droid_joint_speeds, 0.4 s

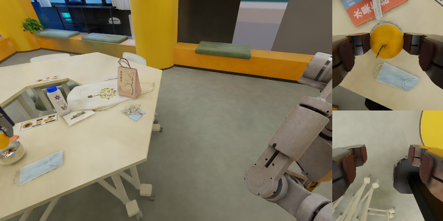R joints 154 -108 -63 -99 120 -142 -144, 360 -441 63, 1 0 -100, -100 -1 -1, 101. L joints -146 -57 97 -80 -23 128 -51, 532 769 128, 9 15 -99, 83 -55 -1, 71. Torso joints 193. Base. Camera 60 0 677, 78 1 -63, 0 -100 -1

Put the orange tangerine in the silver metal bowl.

[0.00, 0.00, 0.00, 0.00, 0.00, 0.00, 0.00, 0.00, 0.12, -0.01, -0.04, -0.05, 0.01, -0.06, 0.00, 0.31, 0.000, 0.000, 0.000, 0.000]
